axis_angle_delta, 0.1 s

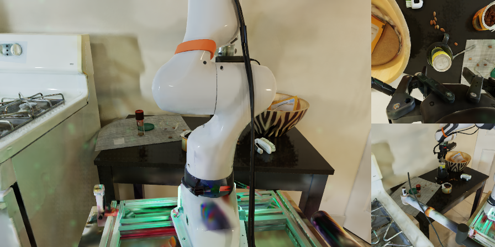R 601 -165 192, 0 0 -100, -16 99 0, 88. Camera -504 107 501, 92 -9 -38, -9 -100 1

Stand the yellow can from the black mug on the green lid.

position: 0.0 -0.1 -0.5; rotation: -0.85 0.53 -0.02 0.2; gripper: 8.8
